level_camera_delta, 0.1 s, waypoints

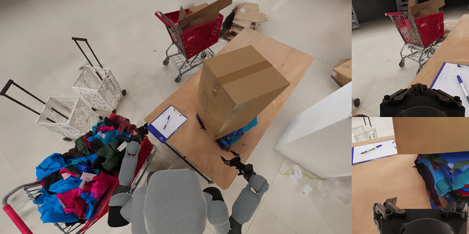R 386 1131 258, -38 59 72, 89 3 45, 89. L -249 1151 527, 19 39 90, 96 11 -25, 3. Camera 1284, 0 89 45, 100 0 0

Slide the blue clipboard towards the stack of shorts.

L518522540497503504498
